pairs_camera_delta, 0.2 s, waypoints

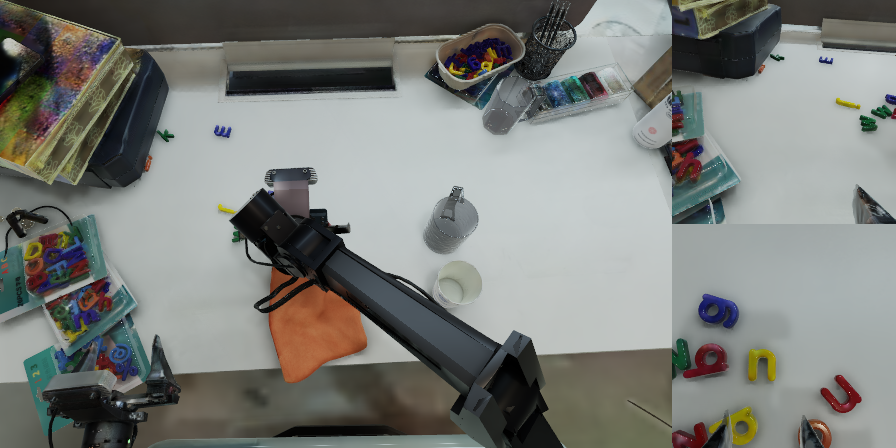R -68 -5 735, -5 -25 97, 100 -5 4, 33. L -302 177 615, -9 -83 55, 99 -10 1, 88. Camera 755, 0 -37 -93

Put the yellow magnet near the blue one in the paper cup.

R: position x=-10 y=-3 z=+3 rotation rx=-0.2 ry=+0.9 rz=+0.3 grip=-1 | L: position x=+0 y=+0 z=+0
